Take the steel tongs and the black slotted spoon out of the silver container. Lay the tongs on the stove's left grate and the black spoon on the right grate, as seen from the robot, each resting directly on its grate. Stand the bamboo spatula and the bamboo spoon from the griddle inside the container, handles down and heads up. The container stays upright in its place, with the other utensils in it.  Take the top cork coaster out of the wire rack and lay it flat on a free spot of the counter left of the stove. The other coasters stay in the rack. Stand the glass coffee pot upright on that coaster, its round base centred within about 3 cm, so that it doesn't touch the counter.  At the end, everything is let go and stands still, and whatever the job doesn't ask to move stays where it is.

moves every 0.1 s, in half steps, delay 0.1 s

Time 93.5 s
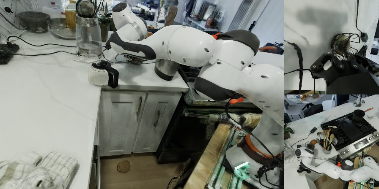C539 R502599466525584549535445576042e569540346

R495522526505496502500
R493522520e492534501
R491516516e491530499
R492510514
R495510508
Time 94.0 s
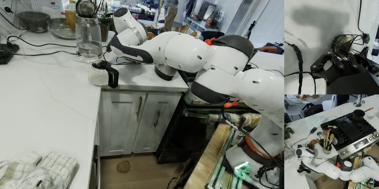C539 R502603469524584549535445576042e568544347

R496510506
R496510506502500499469
R496510506503500501469
R498510505501500502471
R501516502498500501480
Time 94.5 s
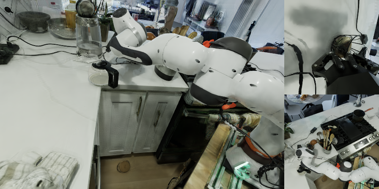C539 R501602470523582552534443575028e567545347

R501520497498500501485
R501520497498500501486
R500500500500500500486
hold
hold
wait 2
